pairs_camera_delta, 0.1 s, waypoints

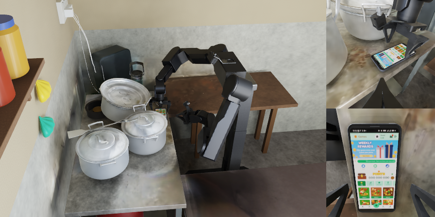R -22 16 2158, 0 90 43, -100 2 -5, 99. L 93 48 2023, -83 0 56, 49 -50 72, 0. Camera 1268, 0 -83 -56

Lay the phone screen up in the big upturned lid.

R: position x=+4 y=+0 z=-4 rotation rx=-0.9 ry=-0.8 rz=-1.0 grip=+1 | L: position x=+0 y=+0 z=+0 rotation rx=-0.4 ry=-0.1 rz=-0.2
